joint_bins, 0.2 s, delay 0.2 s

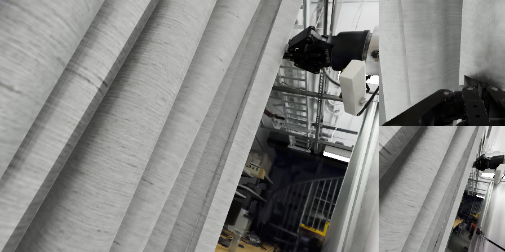R joints 2 -50 -2 -140 -8 179 8, 471 14 818, 100 1 -2, -1 100 0, 6. Camera 231 461 470, 65 -73 20, -74 -54 41

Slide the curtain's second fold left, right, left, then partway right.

121 126 140 129 130 126 137 0
